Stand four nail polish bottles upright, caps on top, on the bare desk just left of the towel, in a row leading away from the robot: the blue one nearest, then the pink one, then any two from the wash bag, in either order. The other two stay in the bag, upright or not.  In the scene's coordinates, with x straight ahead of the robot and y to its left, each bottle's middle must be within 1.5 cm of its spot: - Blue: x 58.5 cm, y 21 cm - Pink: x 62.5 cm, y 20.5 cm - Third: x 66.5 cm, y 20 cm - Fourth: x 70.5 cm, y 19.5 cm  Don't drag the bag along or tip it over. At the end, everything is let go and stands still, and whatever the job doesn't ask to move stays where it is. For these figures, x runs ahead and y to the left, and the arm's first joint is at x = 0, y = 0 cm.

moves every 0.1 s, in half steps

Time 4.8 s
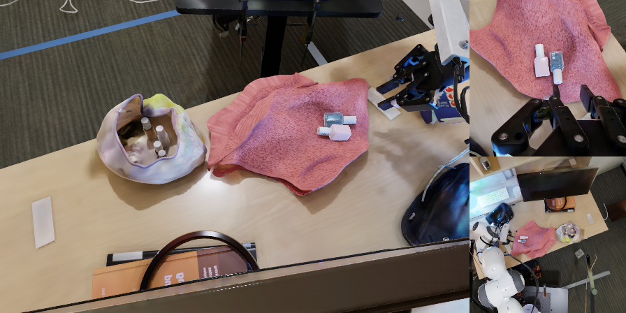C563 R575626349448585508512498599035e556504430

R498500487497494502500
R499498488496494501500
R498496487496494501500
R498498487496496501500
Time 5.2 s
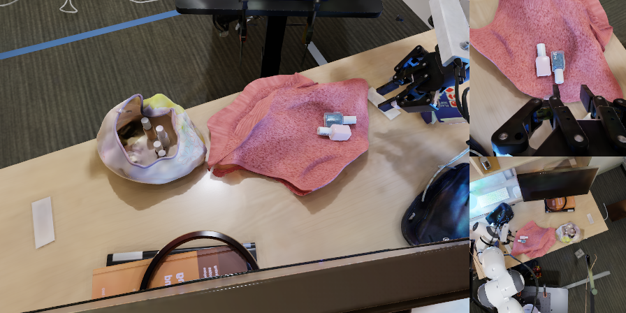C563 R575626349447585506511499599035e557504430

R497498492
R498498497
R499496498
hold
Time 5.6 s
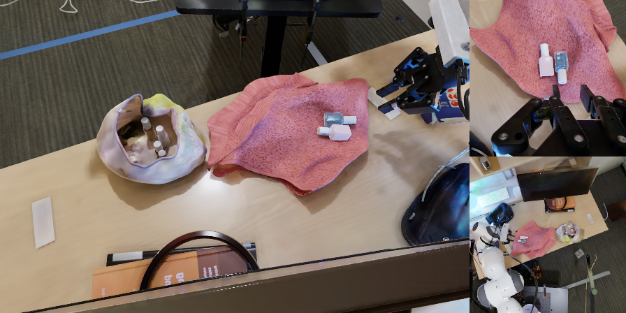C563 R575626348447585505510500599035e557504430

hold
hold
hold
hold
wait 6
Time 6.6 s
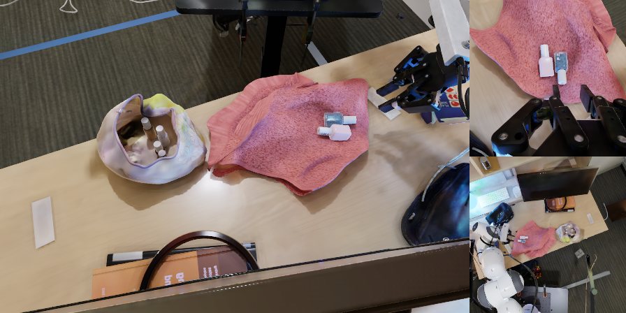C563 R574626348447585505510500600035e557504430

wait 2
R493522497503498498500
R487542495
R478566493505496494500
R477580492505496494500
R481574491505496494500
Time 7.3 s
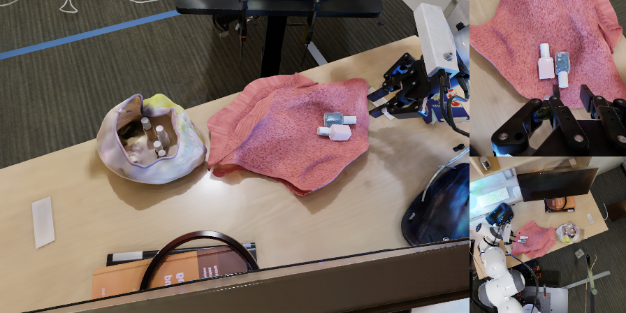C563 R571632348449586505508499600035e556505429

R484568492504498495500
R489558491
R491550491
R494540492
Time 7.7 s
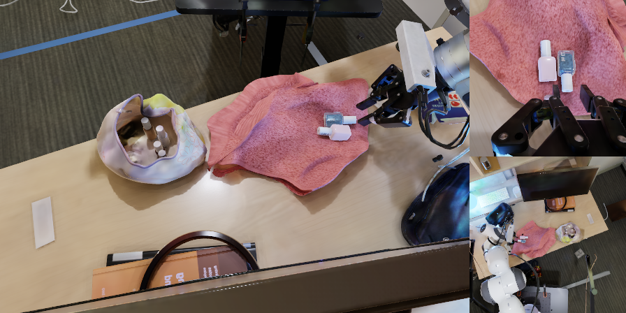C563 R569639348450586506507497600035e555508426

R497536492
R497534492
R496534491
R494534492
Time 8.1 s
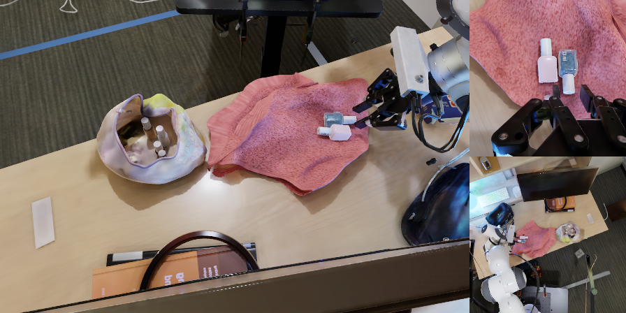C563 R568642348450586506507497600035e555509426

R496528498
R496522505
R498518504
R500514500
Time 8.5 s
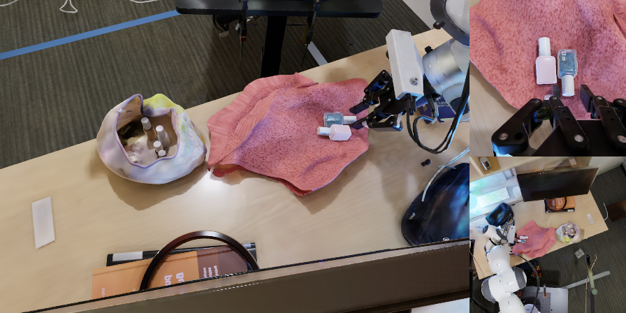C563 R567644349450586506506497600035e555510425

R500512497
R500510497
R500510497
R500510497
R500510497
R502510496
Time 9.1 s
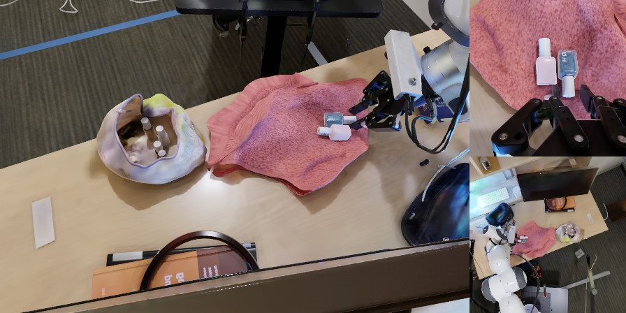C563 R567644349450586506506497600035e555510425

R503508498
R506506498
R506504498
R506504498
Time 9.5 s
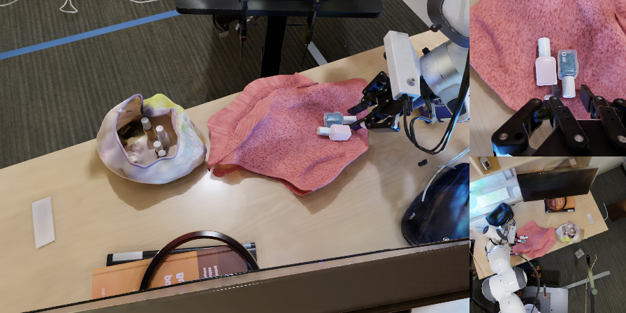C563 R567644349450586506507497600035e555510425

R506504498
R505502497
R503502498
hold
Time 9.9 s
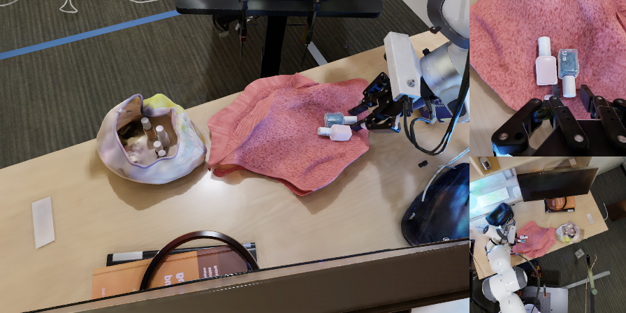C563 R567645348450587506507497600035e555510425

hold
hold
hold
hold
R498498501503500500464
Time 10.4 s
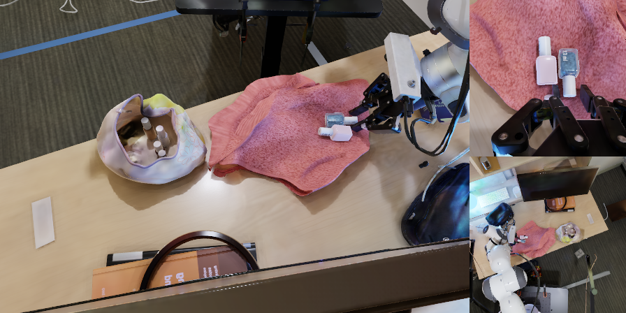C563 R567645348450587506507498600034e555511425

R498498501503500500464
R500498503503500500467
R497500507503500500477
R499500508503498500483
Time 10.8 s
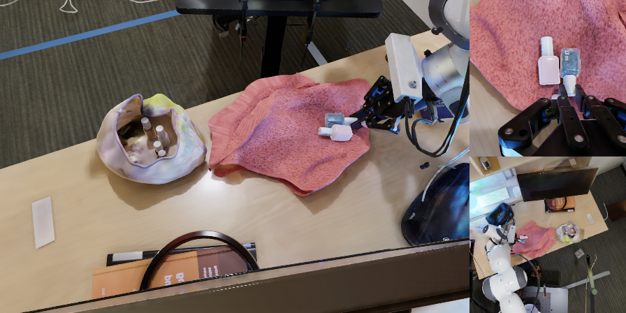C563 R568645348450587506507498600017e555511424

R499500508503498500483
R500484510503500498483
R504470512501500494490
R506458513499500478490
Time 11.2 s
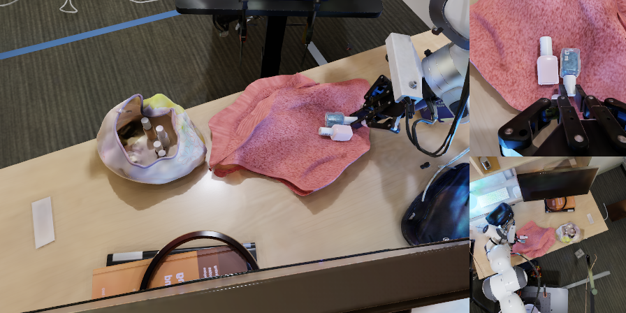C563 R568645348451587506507496600017e553510425

R508446514498500462490
R509434513494500450490
R505428514492500444490
R506426518491500445490
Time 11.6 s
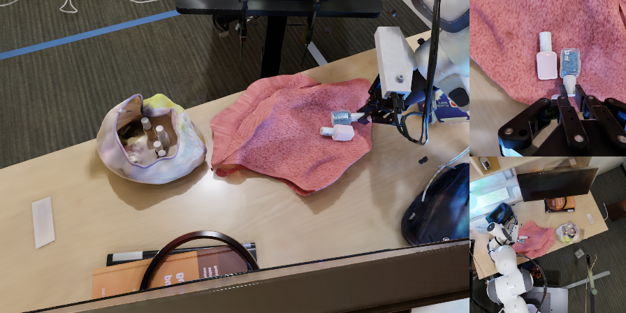C563 R571640348472596507506495600017e545504427

R508428521491500445490
R513432522491498445490
R518436519489498446490
R522442514489500446490
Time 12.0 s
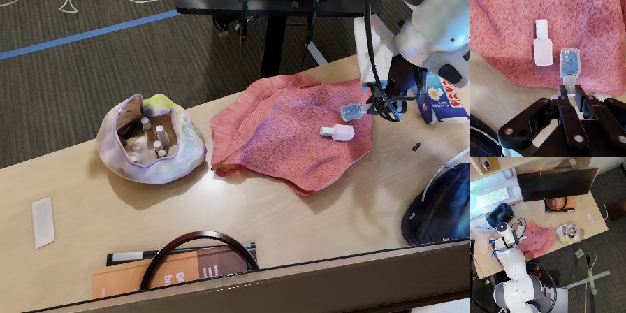C563 R574633349500600505505495600017e534497432

R525448511489500449490
R529458506489502449490
R531466502489502449490
R533478498489502449490
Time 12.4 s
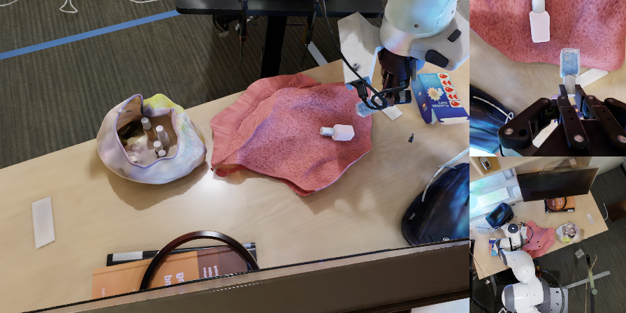C563 R580627350527596503504495600017e523495434

R536492492489502449490
R534510488490504448490
R535522487489504446490
R528534488491506445490
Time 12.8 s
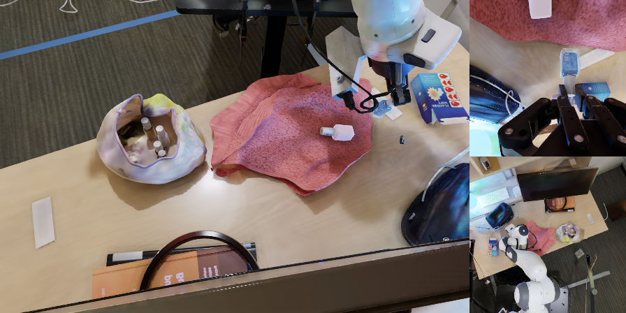C563 R586627350551586501503497600017e511501433

R524540488491506445490
R516532488491506460490
R514530488492506469490
R512526486493506476490
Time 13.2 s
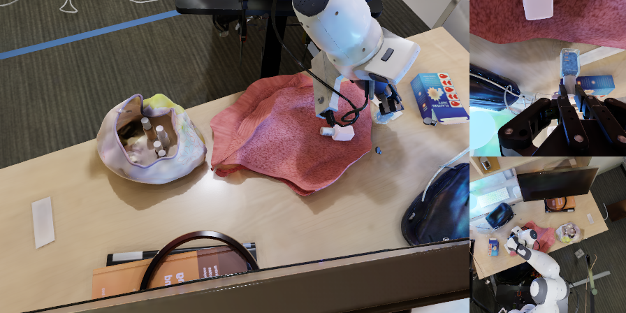C563 R587632350568573499503498600017e497514431

R512522486493504480490
R509520489494504482490
R505520489495504489490
R501522492495504493490
